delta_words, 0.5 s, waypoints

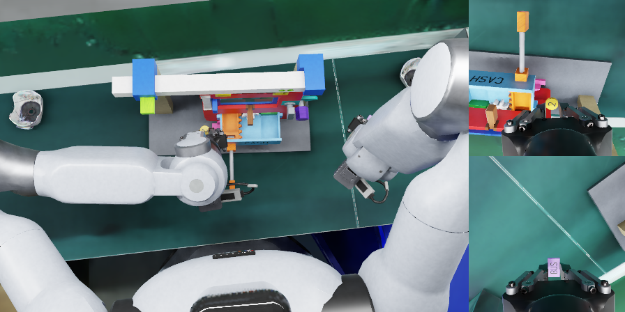R 293 1170 264, 18 91 37, -82 -6 57, 18. L -63 1128 244, -3 90 44, -99 5 -16, 20. Camera 1273, 0 99 17, 100 0 0

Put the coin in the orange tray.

R left 20 down 27 away 12 tipaway 1 ccw 17 tipright 2 close 18 L right 54 down 1 away 18 cw 7 tipleft 3 close 20
